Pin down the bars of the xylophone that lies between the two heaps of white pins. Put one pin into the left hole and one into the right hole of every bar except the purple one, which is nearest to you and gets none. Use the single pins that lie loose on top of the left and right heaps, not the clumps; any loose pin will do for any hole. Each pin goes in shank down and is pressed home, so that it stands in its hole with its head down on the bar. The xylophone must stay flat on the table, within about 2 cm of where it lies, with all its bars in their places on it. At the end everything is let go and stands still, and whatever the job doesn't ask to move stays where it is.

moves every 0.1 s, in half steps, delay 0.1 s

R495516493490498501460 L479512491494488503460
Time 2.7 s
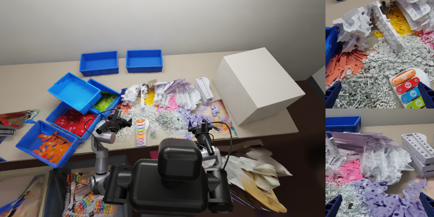C562 R572767372490526596599501510104e590758242 L441767378525558577595501468103e422755268

R492534487480494500460 L458524483485474504460
R488534486480492500460 L456528477483470504460
R488534486480494500460 L458528479483472506460
R488534486478494499466 L458528479483472506467
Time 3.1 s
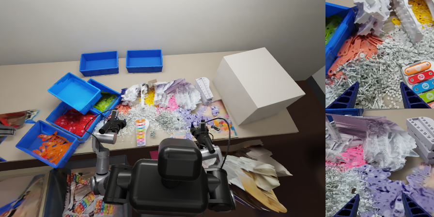C562 R571774370487539591599503513050e593758244 L432772374509566574599503486048e423755268

R488534486478494499483 L456526479485472504484
R488534486480494500495 L458526479485472504500
R488538486478494501500 L456528479483470506500
R490538487478494501500 L458528479483470506500
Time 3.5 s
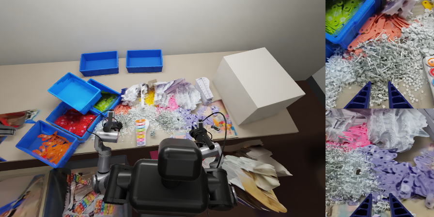C562 R568781366483554583598505517024e597757249 L421777370490575566599507508024e424756270

R490538487478494499500 L456528479483472504500
R490540485478494499500 L456530479483472504500e489490521
R490538487478494499500 L454530478483470506500e485488522
R492534487480494500500 L458526481483474506500
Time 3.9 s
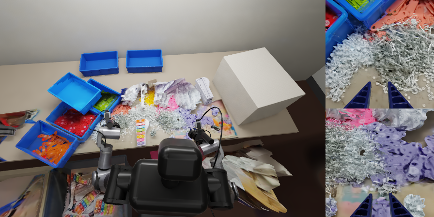C562 R566790363479567572597508521024e599756255 L411783365473581552595513529024e423755274

R491528489484496500500 L466522484485478504500
R495524491486496500500 L471518486490482503500
R497512496492498501500 L485510492496490502500
R498510498494498499500 L487508494496492502500
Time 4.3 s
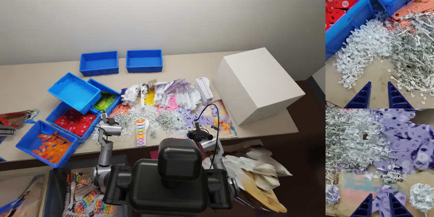C562 R564795361477574563597511523024e600756260 L405787362464584540589518541024e423754278

R497512496492498499500 L485510492494490501500e485488508
R497512496492498499500 L485508494494490501500e481486508
R498510498 L487508494496494503500
R498510498496500500500 L491508495496494502500
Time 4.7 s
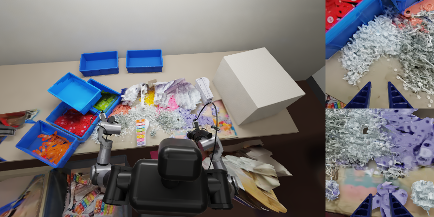C562 R564797360476577559597512523024e601756262 L402789361461585535586521546024e421752279

R497510496494498499500 L491506495496494502500
R496508498 L491504495496494502500
R498508498496498502500 L491506495496494502500
R498506498 L492504497e486490502
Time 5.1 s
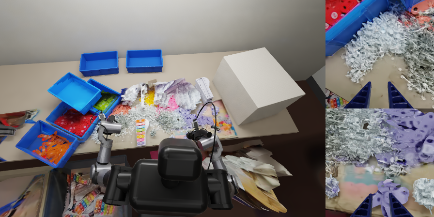C562 R563799359476579556596512524024e601756263 L400790359459586531584523549024e421752281

Le484490500
hold
hold
hold
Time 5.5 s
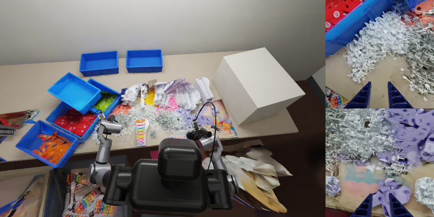C562 R563799359475580555596513524024e600756265 L399790359458586530584524550024e419750281

hold
R497498508491500493492 L490502499499498488492
R490498513480500483492 L480504500501498478492
R488494515489500491500 L478498501501498488500
R488496513491500493500 L482500500499498490500e476482497
R493502507485500490500 L486502500500500484500e470476496
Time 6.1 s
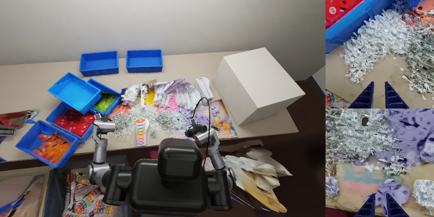C562 R562799361482586547597508523017e599755275 L397791359468590530585514550017e417749281

R486496512489498491500 L478500497500498486500
R493500507495500493500 L488502499499500494500
R493500505495500495500e507484529 L490500501501500494500
R494502503491500495500e507480539 L490500501501500490500e476478495
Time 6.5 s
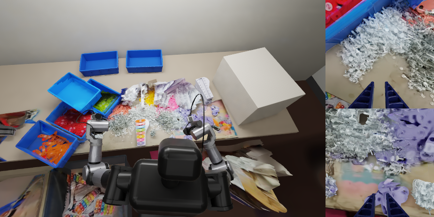C562 R560799362487590541597504523017e596753283 L394792359475592529586507550017e413746280

R495498507491498491500 L484498500499498490500e470472494
R493500507489500493500 L484502498497500492500
R493500507493500495500 L490502499499500492500
R496500503e506486517 L494498501
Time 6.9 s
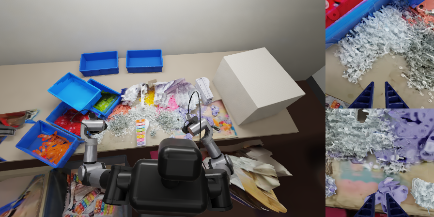C562 R560799364492593535597500523017e596750290 L392792359482594529586501550017e409742280

Re511490509 Le490492497
Le492492497
hold
hold
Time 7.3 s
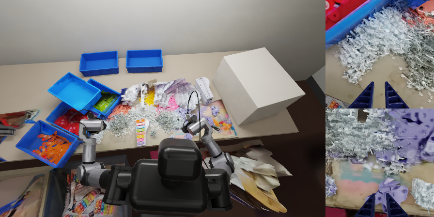C562 R559799364492594534597500523017e597748292 L391791359483594529586500550017e408741280

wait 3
R488502497 L505504511498508502500
R479502493498498498500 L507508523496518503500
R467502492497488494500 L507508523491526507500
R463504491495480491500e496478534 L506508517489532509500e483470522
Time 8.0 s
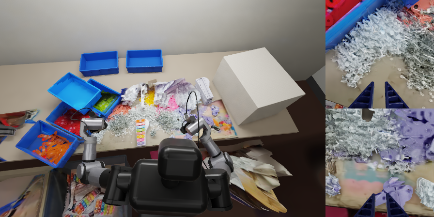C562 R556799363493594533597499525017e595748294 L392793362484595528591503542017e408740282

R465506492491476491500e499472540 L506508517489534507500e481468520
R472506495491474489500 L500510514489532507500
R472506495491474489500 L502512514489532507500
R469508492491474489500 L504512515489534507500
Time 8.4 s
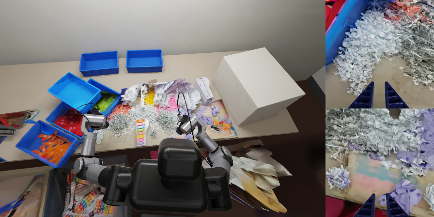C562 R549801361494596526591494542017e593744300 L393795365485596524598511518017e406735287

R469508492491472491500e490472537 L504512515489532507500
R469510490491472491500e493468537 L502514514491532507500
R478510495493474489500 L504516515491534505500
R473512493491474493500 L505516513489534505500
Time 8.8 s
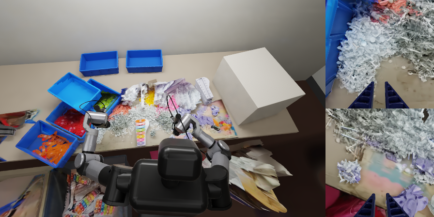C562 R543803360496598519580492559017e590740307 L394798368486597520598516491017e406732292

R473512493491474493500 L502516514489532505500e503482525
R472514495491474493500e478474530 L502516514492532503500
R475514493491472495500e478472530 L501516512491534505500
R482514498491472493500 L503518510489532505500
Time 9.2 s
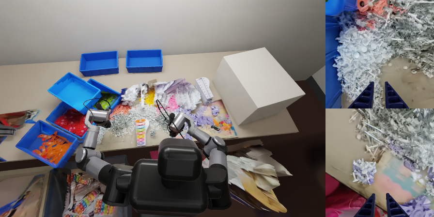C562 R536806358498599511566493575017e584736312 L395801371488598516592517465017e408730297

R480516496491474495500 L505520511490532503500
R480516496491474495500 L505522511492534501500
R486516496491478495500 L503522508492534501500
R486516496492482497500e480480516 L505522509492532503500
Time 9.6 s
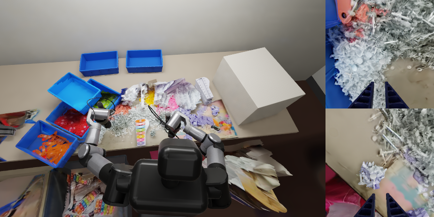C562 R533809357500600504550497587017e578734315 L396805373489599512579516441017e410729302

R494510499496490500500e494480513 L503514506496518502500
R500506502500494498500 L502512504496510500500
R498508500498494498500 L502514504496512500500
R496508500 L505514505498510500500
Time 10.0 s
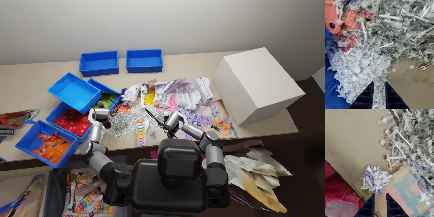C562 R531811356501600501543499590017e576731317 L396809374490599510570514430017e413728305

R498508500 L502514502
R496508500 L502512502500504500500
R496508500500498500500e499490506 L502510500
R498508500e501490506 L502510500
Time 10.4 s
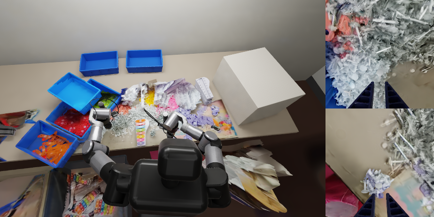C562 R530813356501600500542499591017e575731318 L396811374491599510567513427017e414729306

R504506502 L500512500
R502504500 L500508500
hold
hold
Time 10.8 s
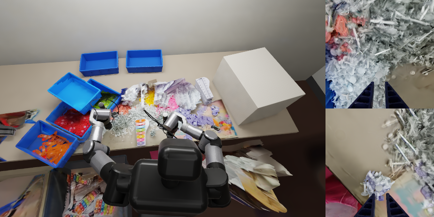C562 R530814356501600500542499591017e575730318 L396813374491599509567513427017e415729306

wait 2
R500506498 L500506502
R498510498 L498510502
R498508498 L498506500
R500508498 L498506500
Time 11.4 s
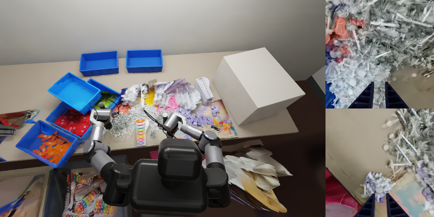C562 R530815356501600500542499591017e574731318 L396814374491599510567513427016e415730307

R500510498 L498510500
R500506498 L500508500
R500506498 L500508500
R500510500 L500510502
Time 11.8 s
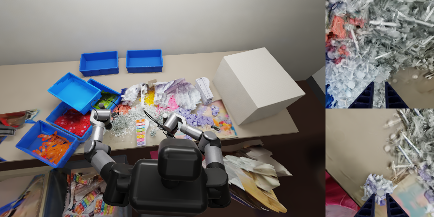C562 R530816356501600500542499591017e574731318 L396816374491599510567513427016e416730307

R500510500 L498508500e499490506
R500508500 L498506500e499490508
R500510498 L492506499
R500506498500498500483 L498506500500500500483
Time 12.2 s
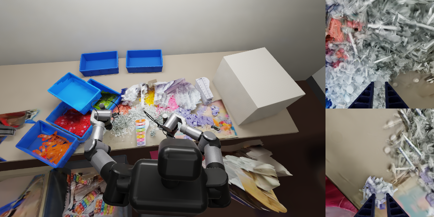C562 R530818356501600500542499591017e573732317 L396817375491599510566513427016e416729308

R500502500498498500483 L500502500500500500483
R500500500500500500491 L500500500500500500491
R500500500500502500491 L500500500500500500491
R500500500500500500491 L500500500500500500491
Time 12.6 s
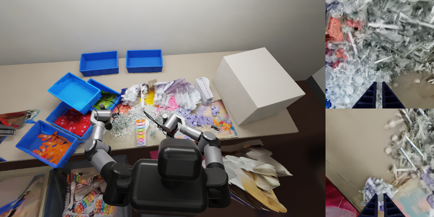C562 R530819356501600500541499591010e573732317 L396818375491599510566514426010e416729308

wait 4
L502484500
L504468498
L518450498506498499491
L535442496513494495491
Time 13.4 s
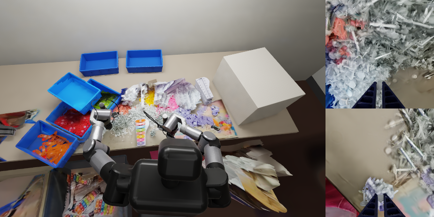C562 R530819356501600500541499591010e573732317 L397813375491599510567514427010e414728306

L549446494521492490491
L558454491530490487491
L564464488532490488491
L566470488532490486491
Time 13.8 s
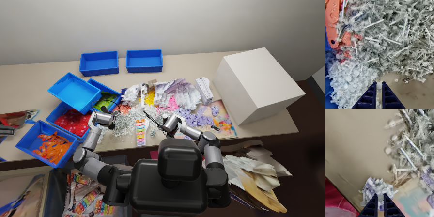C562 R530819356501600500541499591010e573732317 L408803373496596527574521436010e405729292

L566474488530490485491
L566478486528490485491
L547486492517496490491
L546490489515496490491
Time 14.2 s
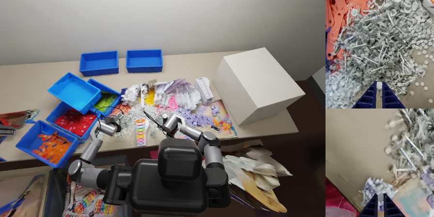C562 R530819356501600500541499591010e573732317 L421798371503589546581525447010e401733278

L559486493524490485491
L552494488518494488491
L550494488518496488491
L561492491524492485491
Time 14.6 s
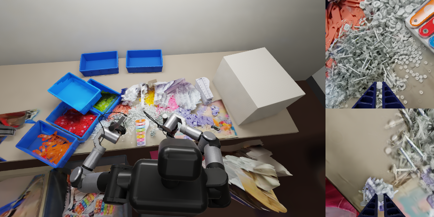C562 R530819356501600500541499591010e573732317 L431796370507581558586525455010e404738270

L552498488516494486491
L554498488516496486491
L562496489524492483491
L550502486516496486491
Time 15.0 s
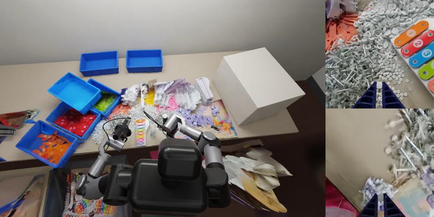C562 R530819356501600500541499591010e573732317 L442795369512570571590522463010e410745260

L548504486516496486491
L562502489524494481491
L546508485512496483491
L538510488514496484491
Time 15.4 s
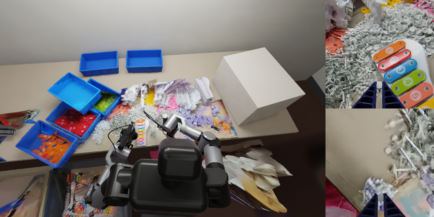C562 R530819356501600500541499591010e573732317 L454796366517557580593516468010e422752249

L551510492525494479491
L554524482521496478491
L544522487519496480491
L523516491509498489491
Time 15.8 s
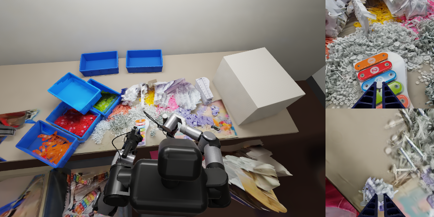C562 R530819356501600500541499591010e573732317 L464797365522540589596507473010e432755240

L519518492505500493491
L521512496509498491491
L515516494505498495491
L511514495502500496491
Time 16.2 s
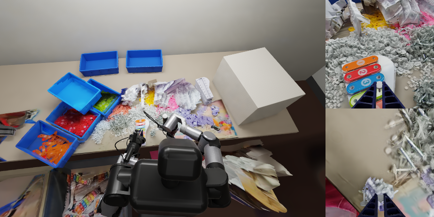C562 R530819356501600500541499591010e573732317 L469800364524533591597502474010e438757238

L510512497502500496491
L508514497502500496491
L506512499
L504512498
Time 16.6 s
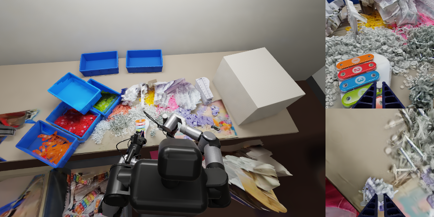C562 R530819356501600500541499591010e573732317 L471802363525530592597500474010e439757238

L504508498
L502510498
L502512500
L502508500
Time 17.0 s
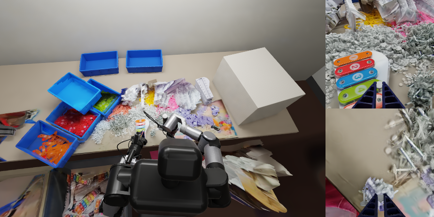C562 R530819356501600500541499591010e573732317 L472804363525530592597499474010e440757238

hold
hold
hold
L498504500
L498508500
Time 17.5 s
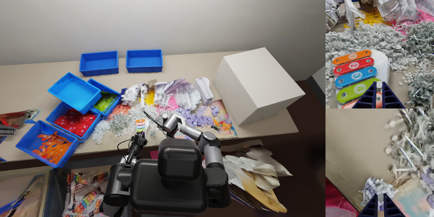C562 R530819356501600500541499591010e573732317 L472805363525530592597500474010e440758239

L498510500
L498510500
L498512500
L498512500
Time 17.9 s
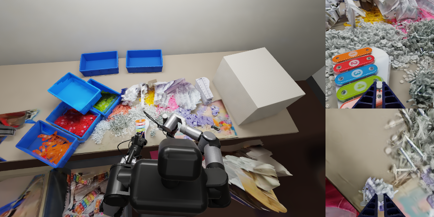C562 R530819356501600500541499591010e573732317 L471807363525530592597500474010e440758239

L498512500
L498512500
L500510498
L500510498
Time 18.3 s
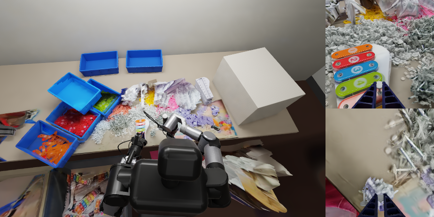C562 R530819356501600500541499591010e573732317 L471809363525530592597500474010e440758240

L500510500
L500510502
L502510502
L500510502
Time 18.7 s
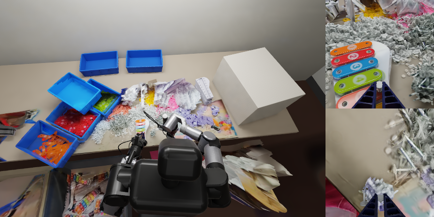C562 R530819356501600500541499591010e573732317 L471811363525530592597500474010e441758241

L500512500
L500508500
hold
hold
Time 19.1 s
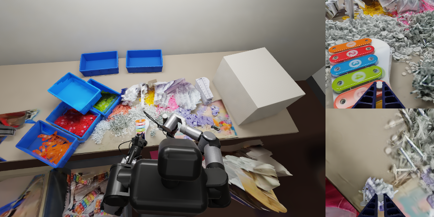C562 R530819356501600500541499591010e573732317 L471813363525530592597500474010e441759241

hold
R498492500 L500500500500500500514
R498486500 L500500500500500500506
R496478502 L500490498
R494474501 L498478498
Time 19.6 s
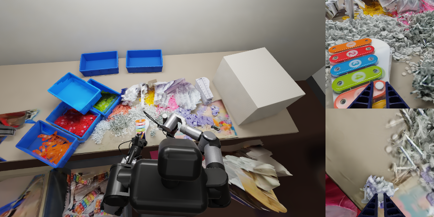C562 R530817356502600500541499591010e573731318 L471813363525530592597500474017e441759241

R490468501502500504491 L498484498500500500491
R486466500 L496494500502500500491
R476462499505500509491 L496508500
R466460498506500515491 L496520500
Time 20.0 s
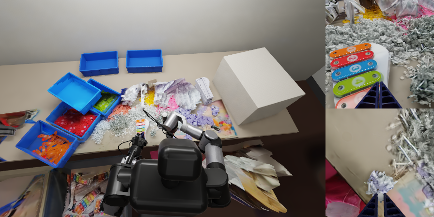C562 R528811355499600501541499591010e575730318 L471810363525529592597499474004e441758240

R466466496508500517491 L498514500
R464470494508500517491 L500506498
R464476494508498519491 L496488498
R464478498510498519491 L492472499
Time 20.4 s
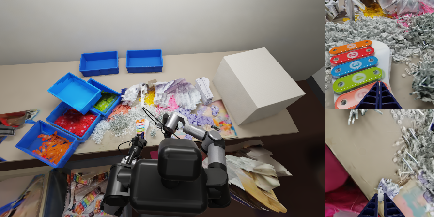C562 R521804355487599506542500591010e580730317 L471812363525529592597500474003e440758241

R464482496510500519491 L472456501491496493513
R460482495508500519491 L455452503482492484513
R460484495508500519491e515506492 L451456504480488481507
R458484495508500519491 L453466502478486479500
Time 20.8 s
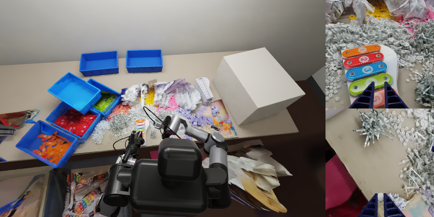C562 R513801354474596512542500591010e584732315 L465805363524536590597489479015e435756239

R459488493508500517491 L453474502477486477500
R457488493508500517491 L453478502478486479500
R457488493508500519491 L453480504478484481500
R455488493510500519491 L451482504476482481500
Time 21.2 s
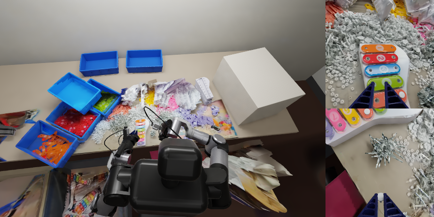C562 R504798353462591518542500591010e586734313 L456801363521549585595470494016e429754240

R455492493510500519491 L449480506478482481500
R453494490508498519491 L447482506480482481500
R455496491506500519491 L443486505478480481500
R453496492508500519491 L441488505478478481500
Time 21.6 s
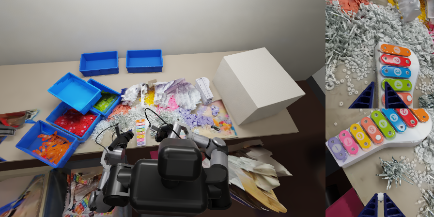C562 R495796352449583524542499591010e587739309 L446798363519560578589456513016e425753245

R455498491508500517491 L441488507480478483500
R455498491508500517491 L439492505478478485500
R455500491508500519491 L437492505478476485500
R457502491508500519491 L437494505480474485500
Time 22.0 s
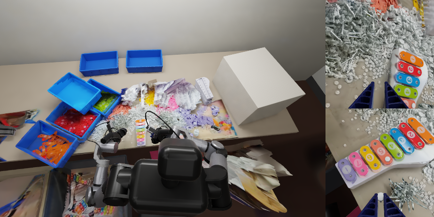C562 R485796351439574529542499591010e585743305 L434797364515571569578448536016e420752252

R459504491506500519491 L437496505480474485500
R461506493506500517491 L437496505480474485500
R463510493508500517491 L437498505479472487500
R463510493508500517491 L439500503479472487500
